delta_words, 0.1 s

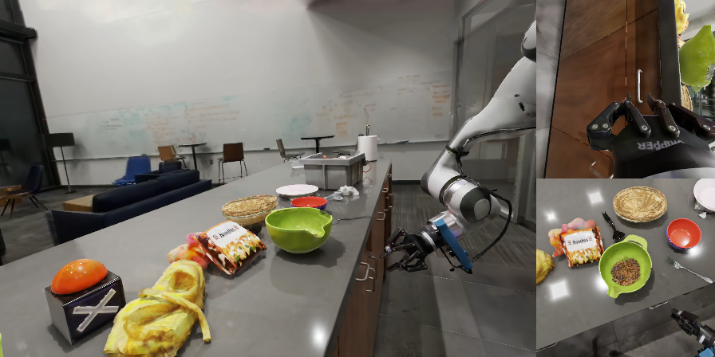R 330 420 722, -89 46 -5, -45 -86 23, 41. Camera 341, -1 19 98, 100 8 0

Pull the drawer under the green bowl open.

R up 9 away 2 tipleft 1 close 1
